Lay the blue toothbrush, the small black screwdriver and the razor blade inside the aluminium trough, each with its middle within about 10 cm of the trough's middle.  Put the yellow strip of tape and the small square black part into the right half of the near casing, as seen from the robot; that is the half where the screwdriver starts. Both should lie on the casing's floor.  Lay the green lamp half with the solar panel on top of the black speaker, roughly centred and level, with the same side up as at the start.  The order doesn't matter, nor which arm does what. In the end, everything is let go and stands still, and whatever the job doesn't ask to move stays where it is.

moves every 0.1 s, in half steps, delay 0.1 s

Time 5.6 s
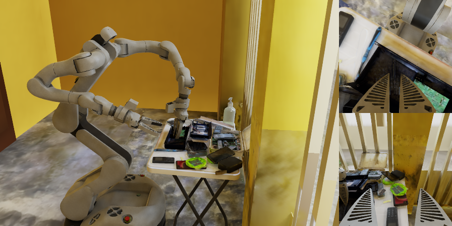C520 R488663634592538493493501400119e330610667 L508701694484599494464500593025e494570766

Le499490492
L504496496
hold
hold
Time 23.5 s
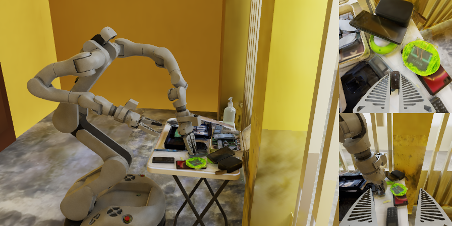C520 R488663634592538493493501400119e330610667 L533704649526595485447501415020e486576727

L496502500500500502495
L494504501500502502495
L494504501
L494502501
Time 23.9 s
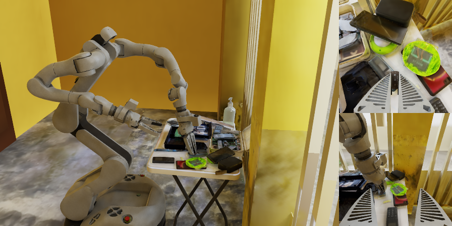C520 R488663634592538493493501400119e330610667 L533704649526595484447500415017e486576728

L494502503
L494492503502500500508
L494482503
L500460500
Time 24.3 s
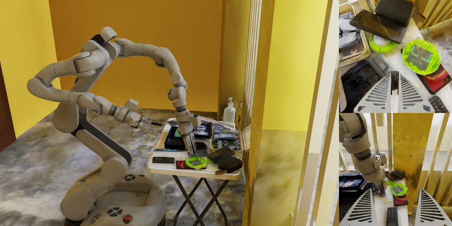C520 R488663634592538493493501400119e330610667 L532703649525596485447501415017e487574728

L504440498
L504458500
L502484502
L498496502
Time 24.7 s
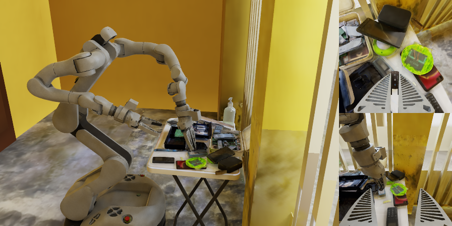C520 R488663634592538493493501400119e330610667 L532697649526595485447501415017e487571729

L498498502
hold
hold
hold
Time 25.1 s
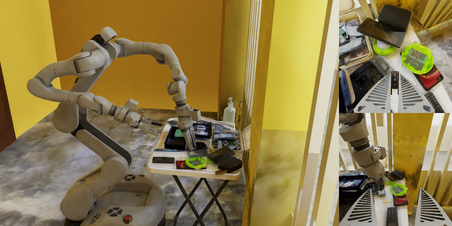C520 R488663634592538493493501400119e330610667 L532696649526596485447501415017e487569730

hold
L500480500
L500462502
L505440514
L511426529500502500500
L520438558
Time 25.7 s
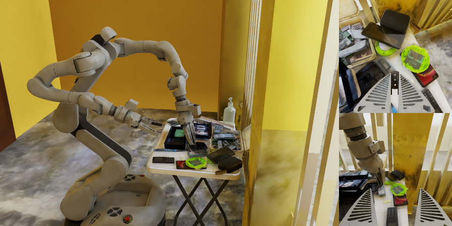C520 R488663634592538493493501400119e330610667 L532686651525596485446501416017e488564735

L527458582500504500500e513444571
L533480609e513452587
L541488622500504498500
L542496632
